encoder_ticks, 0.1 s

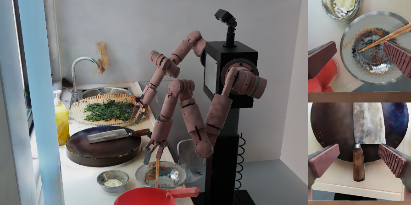R joints -28 120 67 -61 -8 97 41, 438 49 143, 49 9 -87, 18 -98 0, 72. L joints -111 -73 101 -140 -31 135 -8, 391 449 125, 28 2 -96, -63 -75 -20, 81. Camera 521 1713 844, -10 -93 -34, -99 11 0
1724,3413,2815,1351,1961,3151,2510,72,787,1221,3194,454,1698,3584,1955,81

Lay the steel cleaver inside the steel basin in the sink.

1722,3414,2814,1353,1960,3150,2512,69,787,1221,3194,454,1698,3584,1955,81
